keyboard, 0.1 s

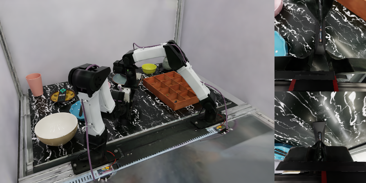R -34 657 1035, 8 99 9, 96 -5 -26, 1. L -65 685 927, 24 47 85, 96 -1 -27, 44. Camera 705, 0 51 86, 100 0 0

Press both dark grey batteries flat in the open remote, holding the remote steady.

R> a2 s5 L> x14
